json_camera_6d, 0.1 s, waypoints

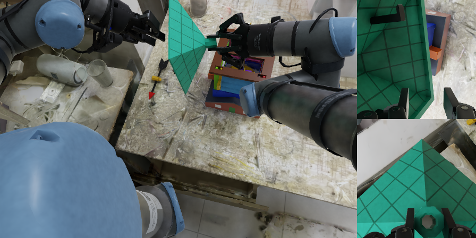R 94 -211 645, -77 -16 61, 15 89 43, 27. L -61 -225 660, 68 17 71, -73 11 68, 36. Camera 885, -13 -40 -91
{"right": {"position": [0.094, -0.211, 0.645], "rotation": [0.616, -0.427, 0.662, 0.153, 0.889, 0.431], "gripper": 0.027}, "left": {"position": [-0.061, -0.225, 0.660], "rotation": [-0.042, 0.979, -0.199, -0.729, 0.106, 0.676], "gripper": 0.036}}

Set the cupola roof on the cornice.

{"right": {"position": [0.096, -0.219, 0.625], "rotation": [0.600, -0.480, 0.640, 0.205, 0.866, 0.457], "gripper": 0.000}, "left": {"position": [-0.067, -0.221, 0.681], "rotation": [-0.041, 0.980, -0.193, -0.734, 0.101, 0.671], "gripper": 0.031}}
